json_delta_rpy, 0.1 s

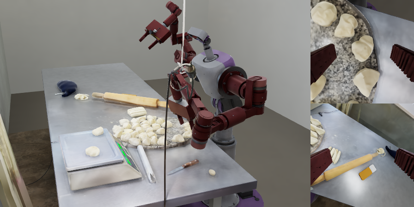R 261 -469 414, 77 3 -63, 32 -88 35, 92. L 239 141 88, -36 -9 -93, -26 97 0, 80. Camera 978 1677 827, -32 -88 -34, -94 34 0

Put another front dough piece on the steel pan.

{"left": {"grip": 0.85}}
